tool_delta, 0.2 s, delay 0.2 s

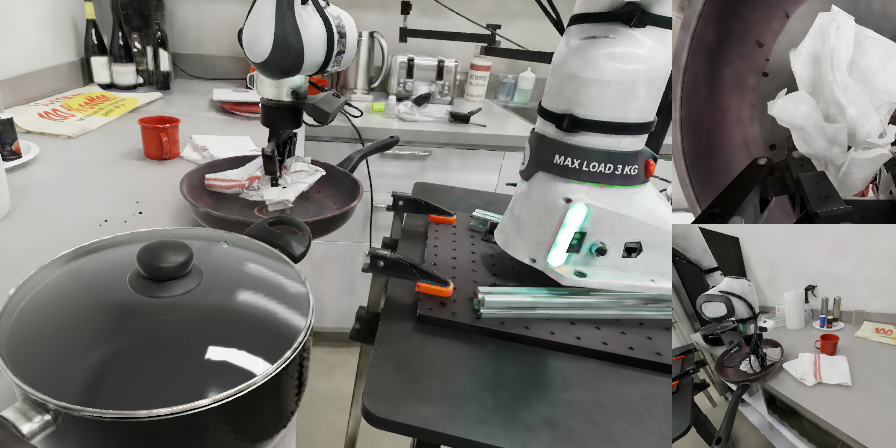R -83 327 804, -1 100 0, -22 -1 -97, 37. Camera 354, 3 45 89, 100 -7 0

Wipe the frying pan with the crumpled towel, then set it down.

R508481514499501500464
